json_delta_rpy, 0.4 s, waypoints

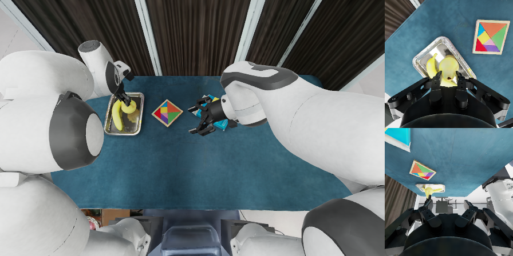R 429 13 216, -7 81 -58, -100 -8 0, 85. L 578 340 108, 0 0 -100, -59 -81 0, 35. Camera 104 -11 869, 41 2 -91, 4 -100 -1

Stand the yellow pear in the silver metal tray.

{"right": {"rotation": {"roll": 0.0, "pitch": 0.1, "yaw": -0.1}}, "left": {"position": {"x": 5.3, "y": 1.6, "z": -13.4}, "rotation": {"roll": 0.1, "pitch": 0.0, "yaw": 0.2}, "grip": 0.00}}
